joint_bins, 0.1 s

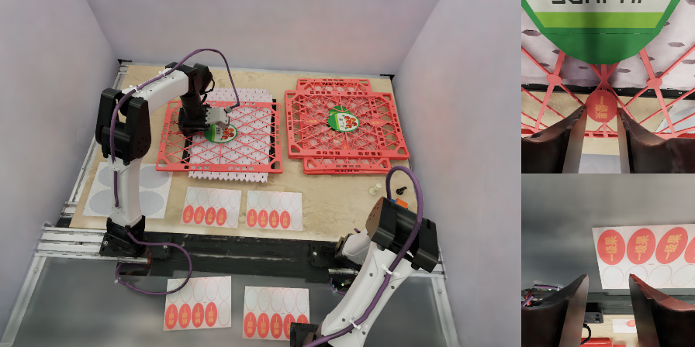R joints 151 91 57 -56 -1 -27, -196 -183 60, -1 -2 -100, 3 100 -2, 43. L joints -19 123 100 -66 -1 69, 393 207 60, 0 1 -100, -100 -4 -1, 32. Camera -180 -47 867, 46 0 -89, 5 -100 2

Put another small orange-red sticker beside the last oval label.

128 128 128 128 128 128 127 128 128 127 129 128 128 127
